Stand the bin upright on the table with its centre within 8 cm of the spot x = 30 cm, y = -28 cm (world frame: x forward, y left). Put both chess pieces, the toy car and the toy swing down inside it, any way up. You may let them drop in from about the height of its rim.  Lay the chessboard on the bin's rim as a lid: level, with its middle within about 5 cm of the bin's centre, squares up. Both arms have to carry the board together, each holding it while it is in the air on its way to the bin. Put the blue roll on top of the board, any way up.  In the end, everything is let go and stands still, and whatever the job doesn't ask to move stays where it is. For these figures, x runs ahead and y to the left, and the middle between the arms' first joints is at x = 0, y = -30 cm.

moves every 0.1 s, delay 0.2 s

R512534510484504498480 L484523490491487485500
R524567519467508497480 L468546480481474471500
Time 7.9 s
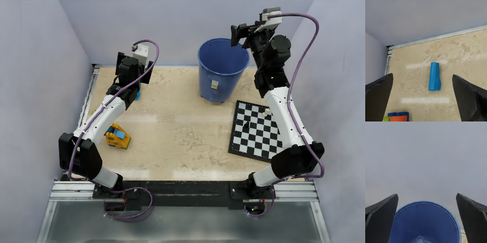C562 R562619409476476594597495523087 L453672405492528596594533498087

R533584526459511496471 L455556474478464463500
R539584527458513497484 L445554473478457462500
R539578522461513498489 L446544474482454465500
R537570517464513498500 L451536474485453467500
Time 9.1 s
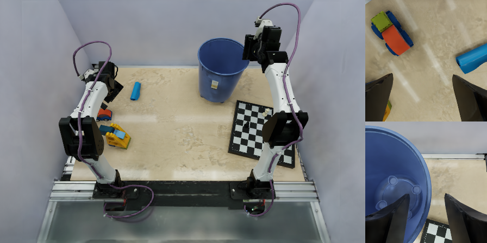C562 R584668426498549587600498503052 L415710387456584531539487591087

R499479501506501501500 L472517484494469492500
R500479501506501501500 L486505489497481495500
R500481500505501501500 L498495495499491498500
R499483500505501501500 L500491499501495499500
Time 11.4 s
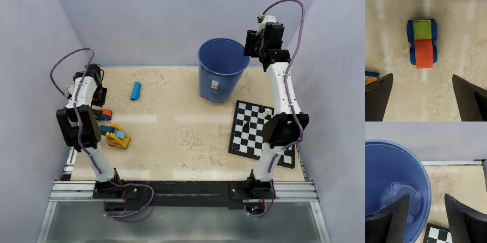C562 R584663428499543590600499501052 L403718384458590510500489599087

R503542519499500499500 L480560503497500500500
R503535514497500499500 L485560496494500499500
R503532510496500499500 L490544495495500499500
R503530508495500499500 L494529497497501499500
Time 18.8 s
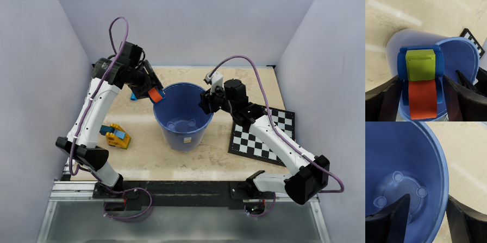C562 R529682369443549566576499565051 L484662364533580550582450527057

R538424497496520511500 L566503469506535510490
R558455508492533514500 L560522483506528509490
R573486513487542514500 L552534493507522507490
R579513514485544510500 L526550499504511505490
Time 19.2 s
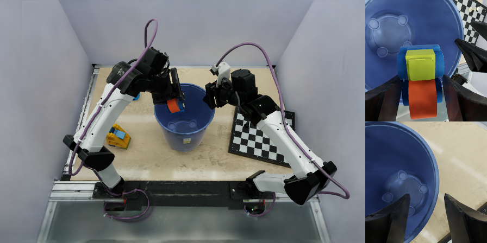C562 R537665368449549570582506556052 L506659351547579540588453490057

R577526513485543507500 L510556504503503502490
R573536510485539504500 L498537503502499501490
R571543508484537501500 L495510502503499499490
R569546509484535498500 L500487507506499496490
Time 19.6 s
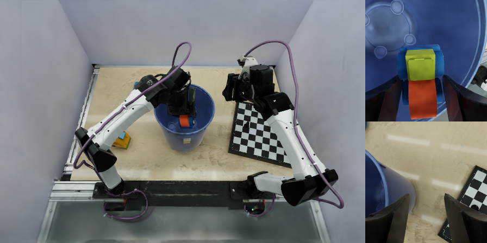C562 R560672372477559577597516517052 L510682346541586530591462483057

R568550510484533496500 L500486506505499496490
R568552510484532495494 L498489505504498498490
R570550509486532495494 L498492504503498498490
R571546509488533496493 L498493504502498499490
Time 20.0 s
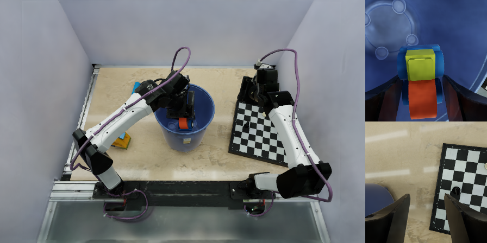C562 R579688375503573568598511484050 L511680347544584533590460482057

R572543510491534496500 L498493504
R572541508493534497500 L498494503
R571541505494533497500 L498494503
R550525503498524498500 L499494503
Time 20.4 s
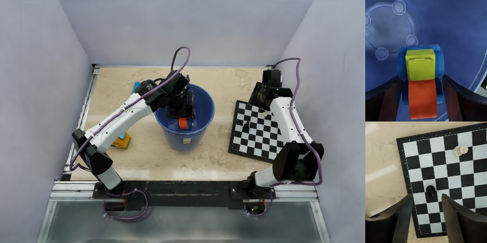C562 R599704376524583551589502455044 L511680347543584534590460482057

R530510503501515498500 L499495502
R514496504504509498500 L500497502
R508492506505506498500 L500497502
R507492505505505498500 L500497501
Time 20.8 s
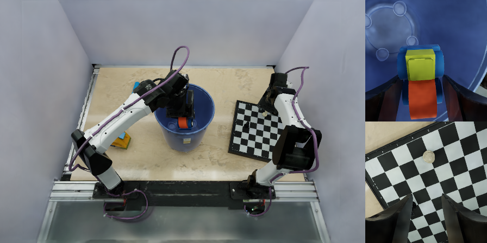C562 R610712375532585541581497441044 L511679347544583535590460482057

R507492505504505498500 L500498501
R506493504504504499500
R505494502503503499500
R504494502502502500500
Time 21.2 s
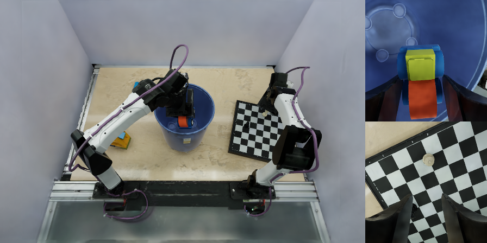C562 R611712376535584542579498439044 L511678348544582535590460482057

R503495501 L500502499
R502495501
R501495501
R501495501
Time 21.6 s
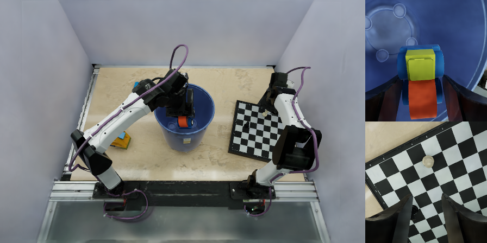C562 R611712376535584542578498438044 L511678348544582535590460482057

R501496501
R500496501
R499498500
hold
hold
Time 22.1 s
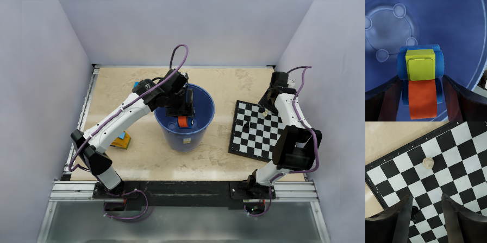C562 R611711377536583543578499437044 L511678348544582535590460482057

R499500498
R499500498
hold
hold
hold
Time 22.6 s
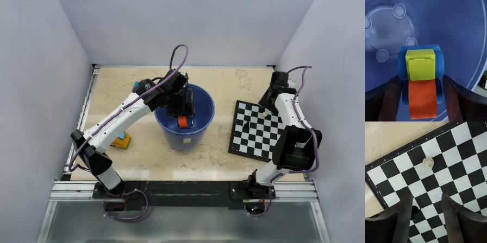C562 R611711377535583542578499437044 L511678348544582535590460482057

hold
hold
R508511512503499499500 L500501499500500500528
R517522524506498498500 L500501499500500500528
R521535528506498499500 L495505495498501503527
